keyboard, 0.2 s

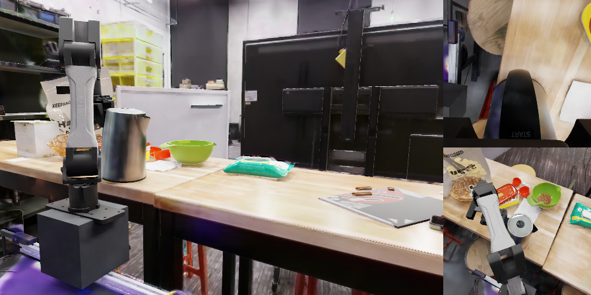R -378 69 997, 3 100 5, 26 -5 96, 36. Camera 252, 0 14 99, 100 -2 0

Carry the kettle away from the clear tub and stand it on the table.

> d1 f1 k1 x36
